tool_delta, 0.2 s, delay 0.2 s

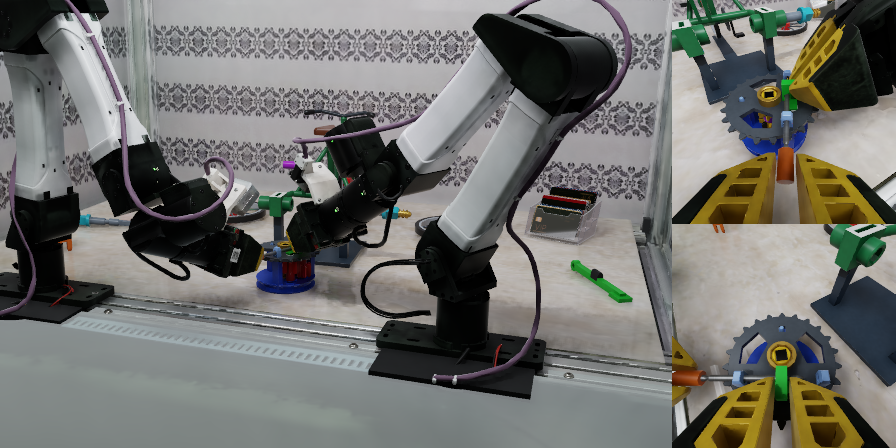R -50 323 1074, -58 56 59, 71 1 70, 8. L -117 331 1028, 64 38 67, 72 3 -70, 11. Camera 398, 0 27 96, 100 -1 0

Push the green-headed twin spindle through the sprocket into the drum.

R470499500500489501492 L502502506502505501498
